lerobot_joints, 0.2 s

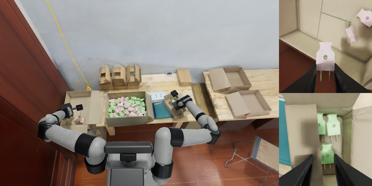R joints -38 68 -47 -100 53 49 -10, 457 -348 79, 34 7 -94, 46 -88 10, 34. L joints -71 62 -104 -71 22 12 -11, 422 489 80, 44 23 -87, -84 -24 -48, 27. Camera -163 -34 1239, 54 -2 -84, -2 -100 1
{"right_j1.pos": -37.9, "right_j2.pos": 67.8, "right_j3.pos": -46.6, "right_j4.pos": -99.7, "right_j5.pos": 52.8, "right_j6.pos": 49.0, "right_j7.pos": -10.1, "right_grip.pos": 38, "left_j1.pos": -71.0, "left_j2.pos": 61.8, "left_j3.pos": -103.9, "left_j4.pos": -71.3, "left_j5.pos": 21.9, "left_j6.pos": 11.7, "left_j7.pos": -11.4, "left_grip.pos": 30}

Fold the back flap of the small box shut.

{"right_j1.pos": -37.5, "right_j2.pos": 66.6, "right_j3.pos": -46.2, "right_j4.pos": -98.5, "right_j5.pos": 51.9, "right_j6.pos": 48.2, "right_j7.pos": -10.3, "right_grip.pos": 38, "left_j1.pos": -62.4, "left_j2.pos": 57.6, "left_j3.pos": -99.9, "left_j4.pos": -62.0, "left_j5.pos": 21.6, "left_j6.pos": 8.3, "left_j7.pos": -9.2, "left_grip.pos": 4}
